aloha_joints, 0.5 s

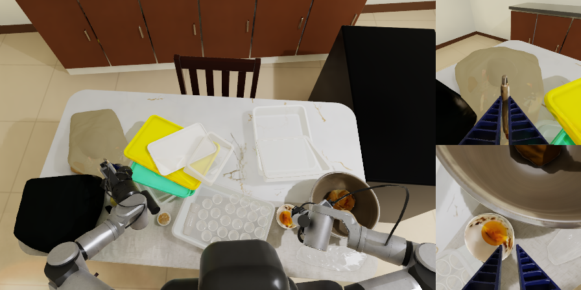R joints -31 -87 44 -141 -54 74 34, 272 -299 95, 27 -13 -95, -81 -57 -15, 22. L joints -43 64 -62 -98 -12 76 -21, 537 437 144, 79 55 -27, 57 -82 0, 11. Camera 72 7 1215, 44 -1 -90, -6 -100 -2
[-0.746, 1.118, -1.075, -1.704, -0.211, 1.321, -0.370, 0.11, -0.542, -1.526, 0.761, -2.462, -0.943, 1.296, 0.600, 0.21]

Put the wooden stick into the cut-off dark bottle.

[-0.740, 1.102, -1.082, -1.682, -0.224, 1.312, -0.382, 0.00, -0.542, -1.526, 0.761, -2.462, -0.943, 1.296, 0.600, 0.21]
